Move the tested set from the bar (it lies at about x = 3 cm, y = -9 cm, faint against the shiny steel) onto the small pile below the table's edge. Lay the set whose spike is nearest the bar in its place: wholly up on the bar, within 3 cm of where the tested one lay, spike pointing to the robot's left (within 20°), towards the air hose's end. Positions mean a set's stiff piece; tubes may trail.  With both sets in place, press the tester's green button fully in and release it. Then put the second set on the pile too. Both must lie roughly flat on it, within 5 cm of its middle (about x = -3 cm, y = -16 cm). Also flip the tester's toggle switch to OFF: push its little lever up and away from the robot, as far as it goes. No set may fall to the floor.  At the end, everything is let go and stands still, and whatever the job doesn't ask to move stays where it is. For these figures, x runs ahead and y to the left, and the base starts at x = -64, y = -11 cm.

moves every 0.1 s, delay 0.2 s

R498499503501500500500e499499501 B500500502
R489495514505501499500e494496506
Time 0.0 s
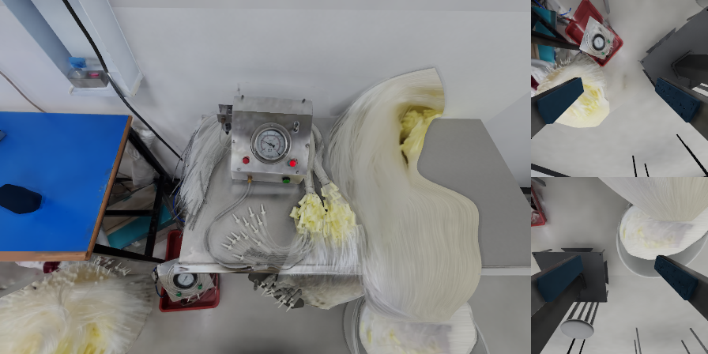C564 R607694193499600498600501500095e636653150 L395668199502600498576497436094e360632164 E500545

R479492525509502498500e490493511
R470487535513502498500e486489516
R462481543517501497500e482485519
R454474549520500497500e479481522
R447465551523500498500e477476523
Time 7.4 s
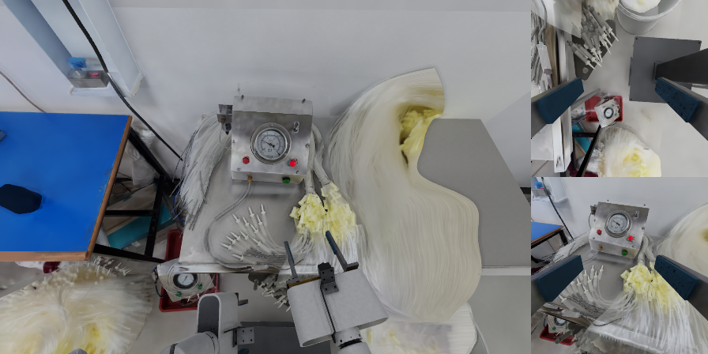C564 R527635276479539590597498524095e611611213 L489666228526597502506500400094e416629214 E500545

B518496500
B518496500
B519496500
B519496499
B519496499
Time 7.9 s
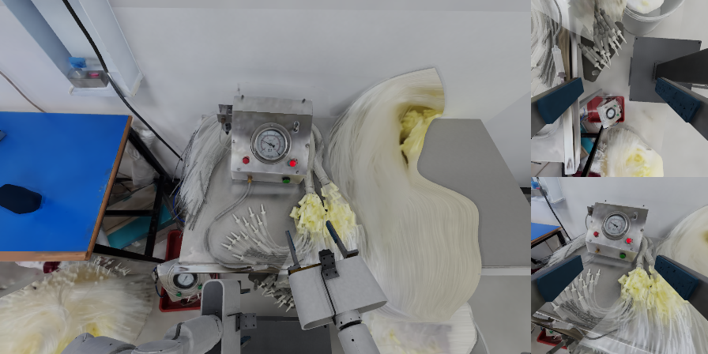C564 R528635282479539590597498524095e612611218 L490666233526597502506500400094e417629220 E500545

B518496500
B518496500
B518496499
B518496500
B518496500
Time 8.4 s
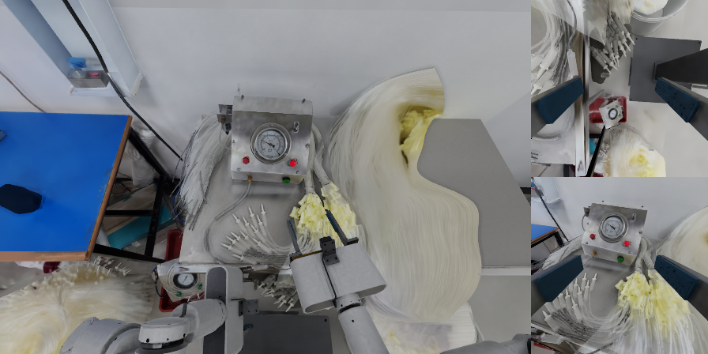C564 R529635288479539590597498524095e613611225 L491666240526597502506500400094e418629227 E500545

B518496500
B518496500
B518496499
B519496499
B519496500
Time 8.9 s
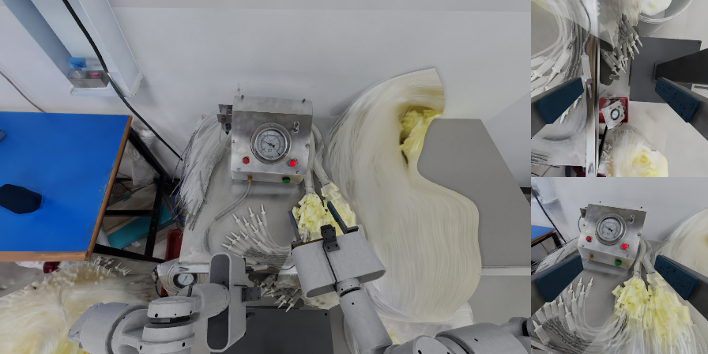C564 R530635294479539590597498524095e614611231 L492666246526597502506500400094e419629232 E500545

B519496500
B518496499
B518496499
B518496500
B518496500
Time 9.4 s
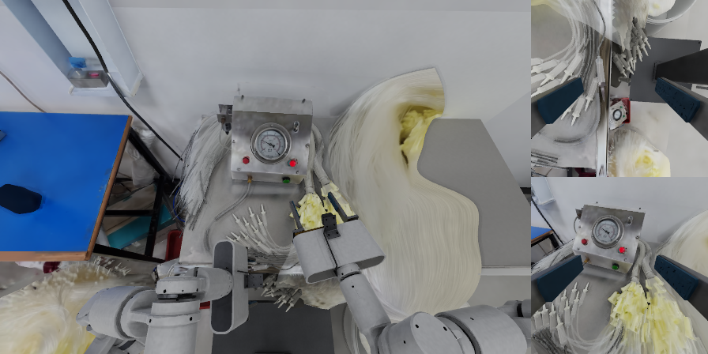C564 R531635301479539590597498524095e616611238 L493666253526597502506500400094e421629239 E500545

B518496500
B518496500
B519496499
B519496499
B514497500
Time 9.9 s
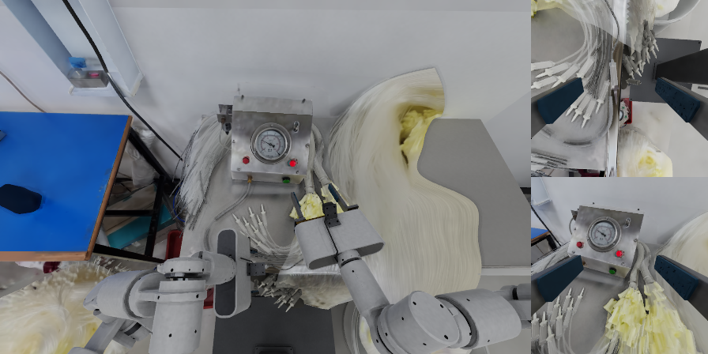C564 R532635306479539590597498524095e616611243 L494666258526597502506500400094e422629244 E500545

B509498500
hold
hold
hold
hold
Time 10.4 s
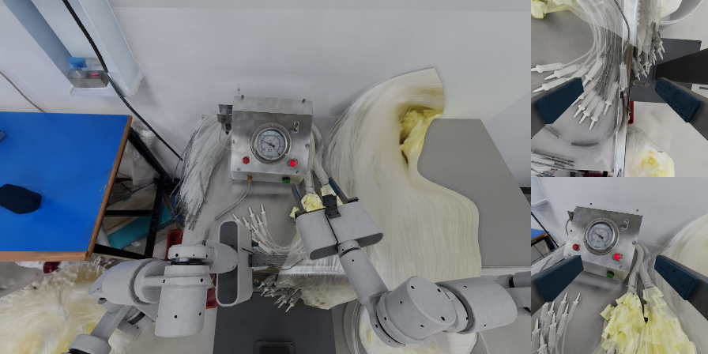C564 R533635310479539590597498524095e617611247 L495666262526597502506500400094e422629249 E500545

L502505497500498500460
L505509494500496500460
L506509494500497500460
L504510495500497499460
L503512496499495499469e505517493
L502509498499497500482e506513494
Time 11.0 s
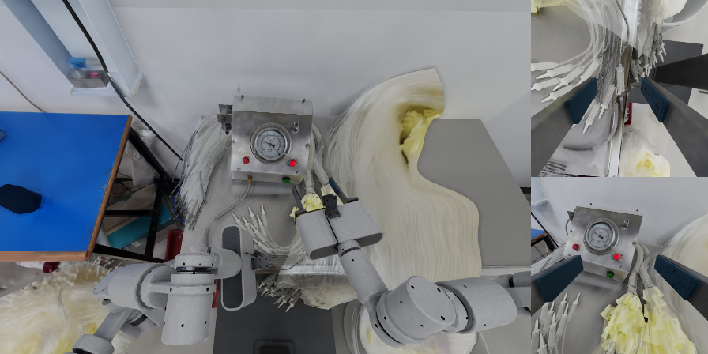C564 R533635310479539590597498524095e617611247 L497669261526597503511501401050e423631248 E500545

L500508499500499500494
L498510500
L500507499
L500505500
L500506500
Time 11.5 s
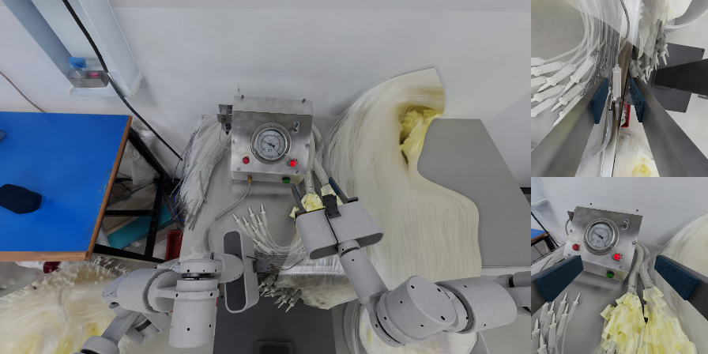C564 R533635311479539590597498524095e617611247 L497674260526596504515500401027e424637245 E500545

L500505500
L500504500e504507496
L500502500500500500480e504506497
L500500500500500500480
L500500500500500500490
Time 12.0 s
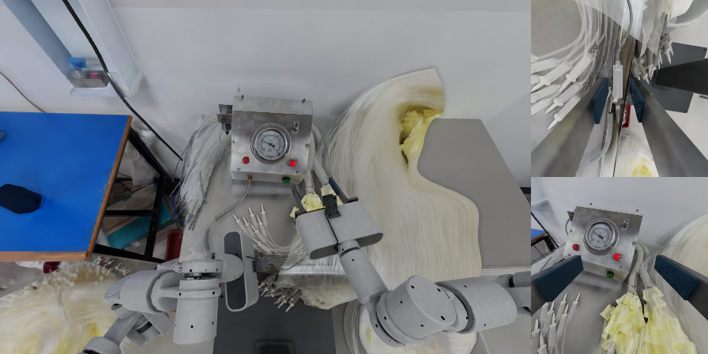C564 R533635311479539590597498524095e617611247 L497677260526596504515500401022e424640245 E500545

hold
hold
hold
L501494500
L501488500
L501488498
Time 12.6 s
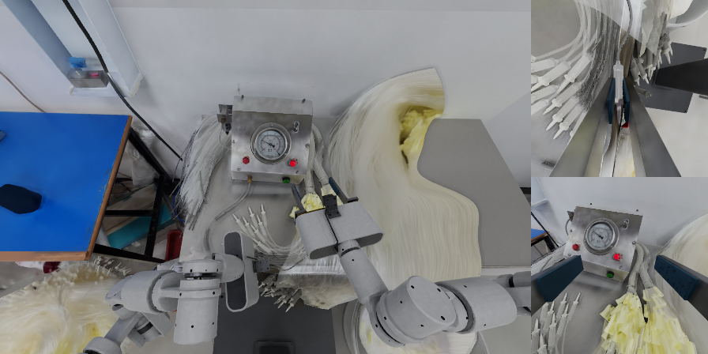C564 R533635311479539590597498524095e617611247 L497676260526596504515500401008e425639244 E500545

L501490496
L501492495
L501493493
L502494492
L502495492
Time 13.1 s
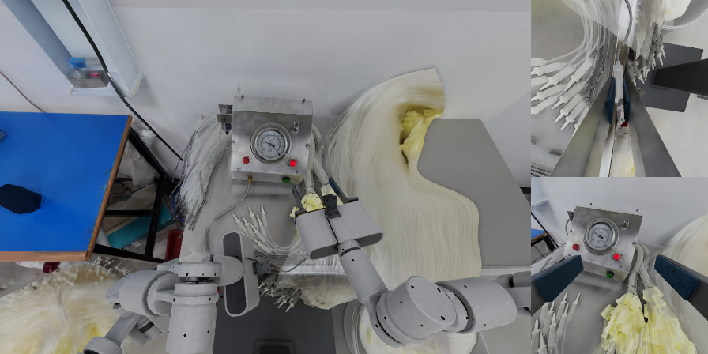C564 R533635311479539590597498524095e617611247 L498671258526596504515500401008e426637245 E500545

L501497496
hold
hold
hold
L508512493500501501500e507509495
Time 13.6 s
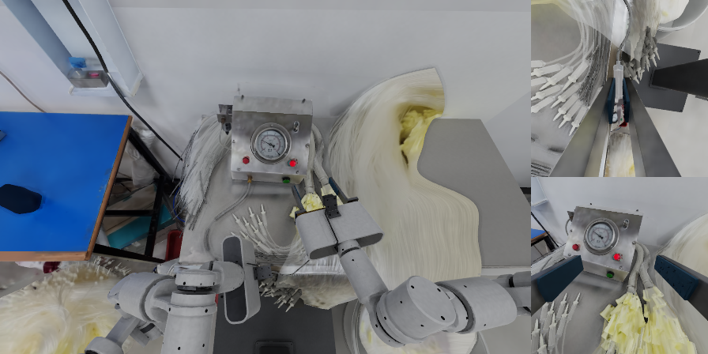C564 R533635311479539590597498524095e617611247 L498670256526596504515500401008e428637245 E500545

L526537477500503501500e522529482
L538550464500505500500e531542471
L532537468500505499500e525533474
L514515485e511513488
L503503497
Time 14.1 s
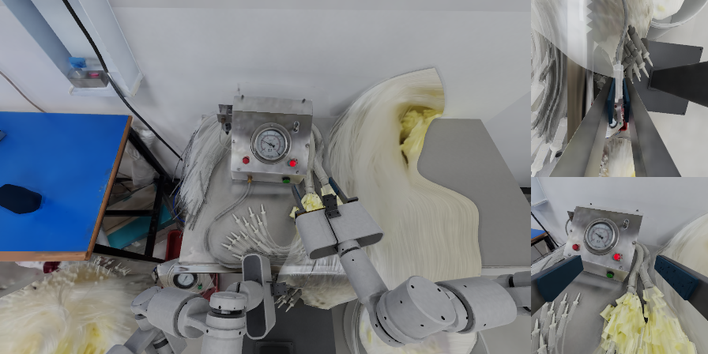C564 R533635311479538590597498524095e617611247 L509684246526597503510501401008e436647238 E500545

hold
hold
hold
L500505499
L501511498
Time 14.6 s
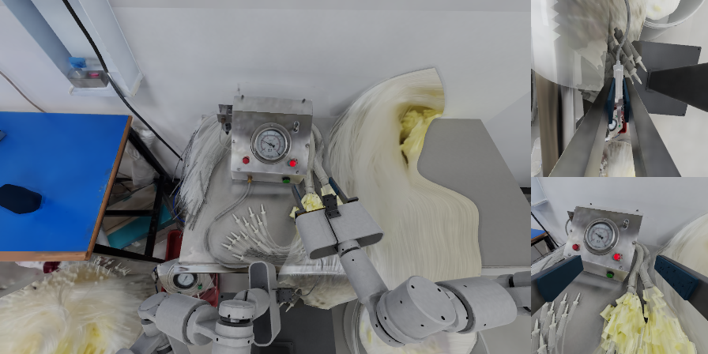C564 R533635311479538590597498524095e617611247 L511687243526597503509500400008e438651235 E500545

L501512498
L500511499
L500508499e503508493
L500505500e505508493
L500502500500499500516
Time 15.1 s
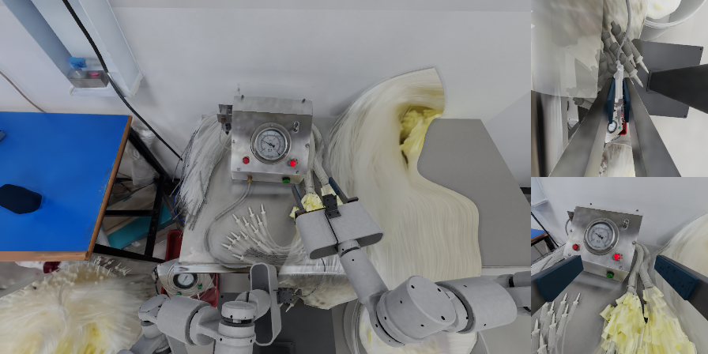C564 R533635311479538590597498524095e617611247 L512691243526596503509501400008e437653234 E500545

L500500500500499500516
L500500500500500500508
hold
hold
hold
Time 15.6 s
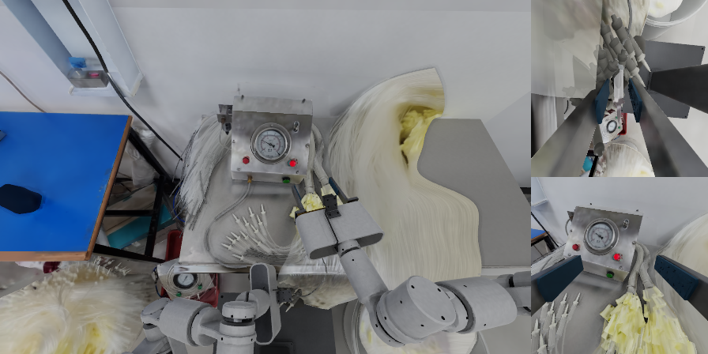C564 R533635311479538590597498524095e617611247 L512692243526596503509501400024e438655232 E500545

L501494500
L501488500
L501490500
L501490499
L500488499
L500488500
L500488500
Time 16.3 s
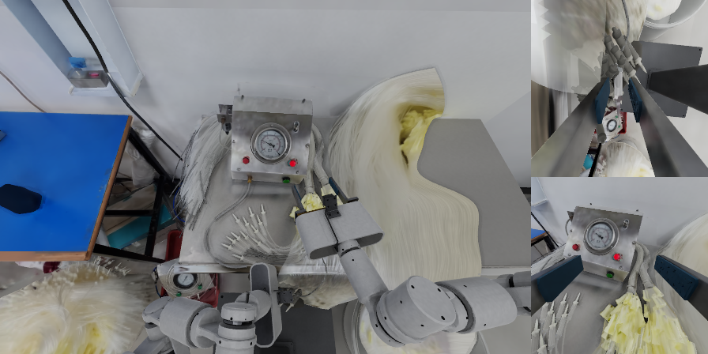C564 R533635311479538590597498524095e617611247 L512688242526596503509501400024e440653233 E500545

L501488500
L501488500
L500488500
L500488500e499487509
L500488500e497485510
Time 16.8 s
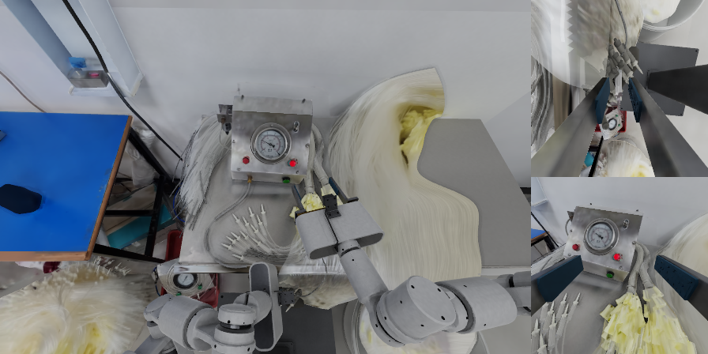C564 R533635311479538590597498524095e617611247 L512681242526596503509501400024e442649235 E500545

L499488501
L500488500
L500488500
L500493500e498490506
Le496493505
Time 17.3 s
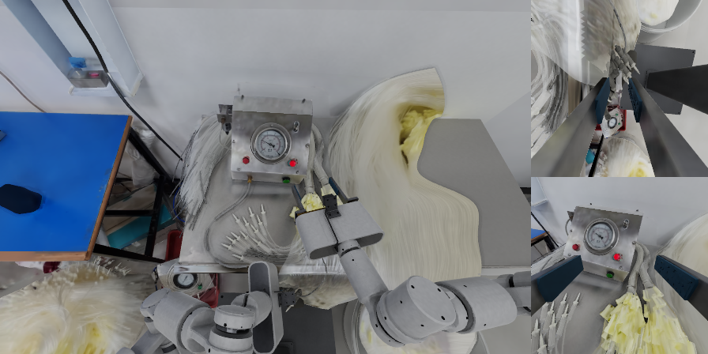C564 R533635311479538590597498524095e617611247 L512674242526596503509501400024e442643238 E500545

hold
hold
hold
L497501503500501501500e498497502
L491502511500505503500e493493506
L482504521500508505500e487489509
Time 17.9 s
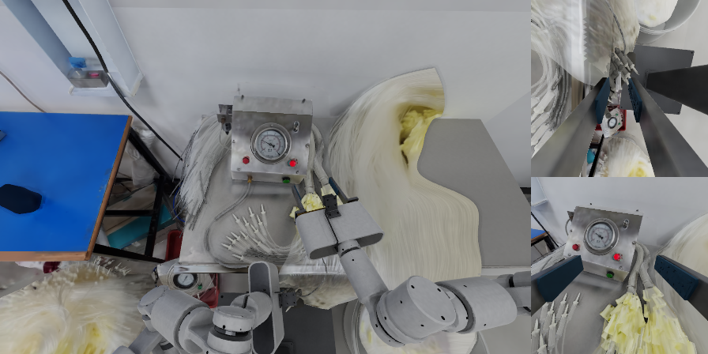C564 R533635311479538590597498524095e617611247 L512673243526597503508501400024e441640240 E500545

L475503528501510506500e482485512
L471501532500512506500e479481514
L469498534499512505500e477479514
L469495532499511504500e478479512
L473493528499509502500e480480510
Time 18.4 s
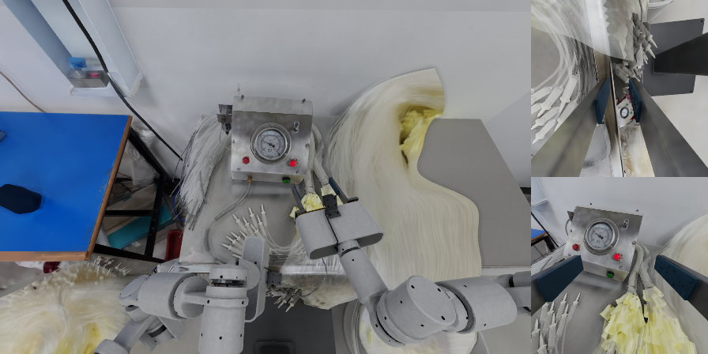C564 R533635311479538590597498524095e617611247 L500675256517599499488501401024e434634245 E500545

L479492521499507501500e484484507
L487494513499504500500e491490504
L496497505e496496502
hold
hold
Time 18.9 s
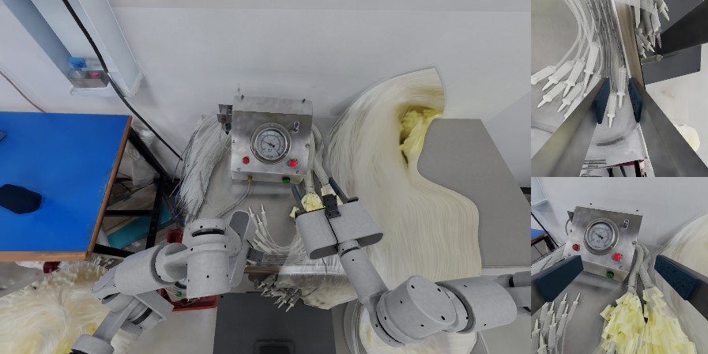C564 R533635311479538590597498524095e617611247 L489672267513599495475499403024e425626249 E500545

hold
hold
L498506500500499500492
L496512501500499500492
L496512501
L498510500e503513496
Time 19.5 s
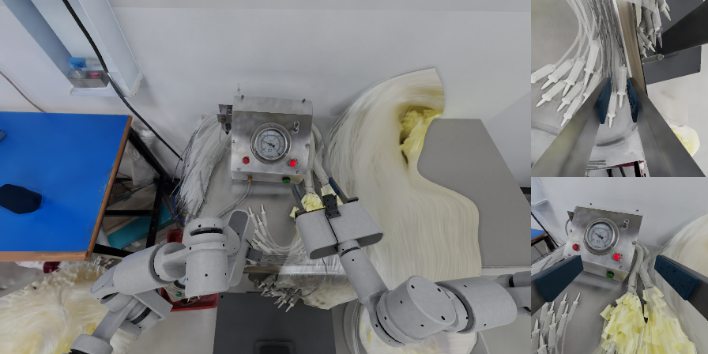C564 R533635311479538590597498524095e617611247 L489674267514599495476499403017e425628249 E500545

L500511499e505514495
L501510497
L500508497
L500508498
L500507499
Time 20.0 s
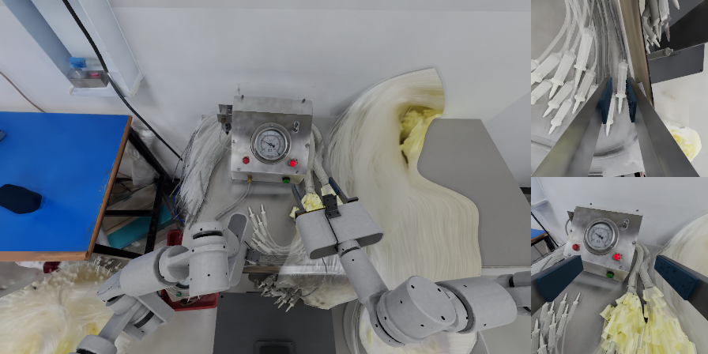C564 R533635311479538590597498524095e617611247 L488679267514599495476499403017e424633247 E500545

L500506499
L500505499
L500503500
L500502500e504505498
L500501499500500500491e504505498
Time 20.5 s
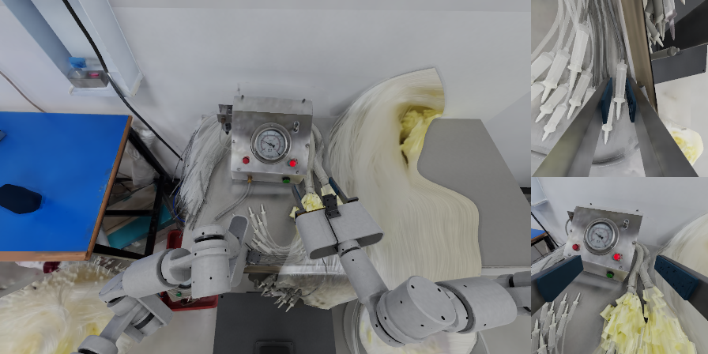C564 R533635311479538590597498524095e617611247 L488682267514599496476499403016e424635246 E500545

L500501499500500501491
hold
hold
hold
hold
